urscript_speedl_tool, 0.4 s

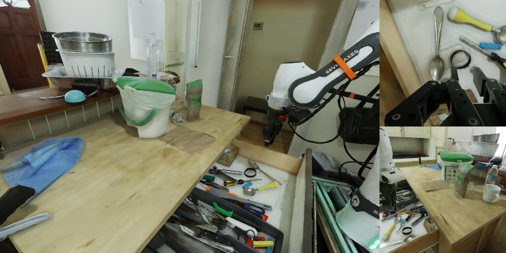R 379 413 700, 1 100 0, -76 1 -65, 28. Camera 423, 3 45 89, 100 -6 0

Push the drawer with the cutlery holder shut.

speedl(in_tool([0.139, 0.230, -0.030, 0.01, -0.01, -0.17]), a=5)
rq_move(176)
